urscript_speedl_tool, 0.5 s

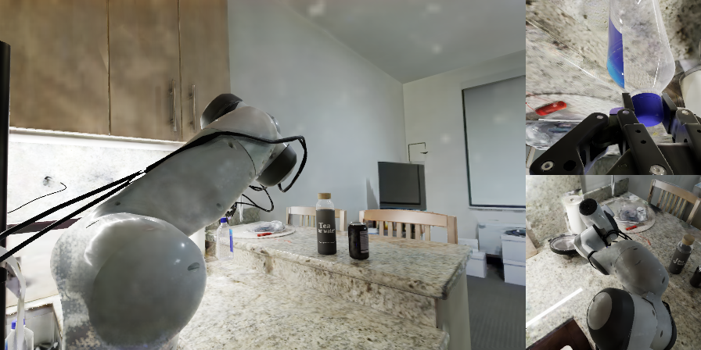R -176 161 1111, 3 82 57, -100 1 4, 30. Camera 567, 0 -3 100, 100 4 0

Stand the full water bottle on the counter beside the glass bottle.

speedl(in_tool([0.000, 0.000, -0.001, 0.00, 0.00, 0.00]), a=5)
rq_move(255)
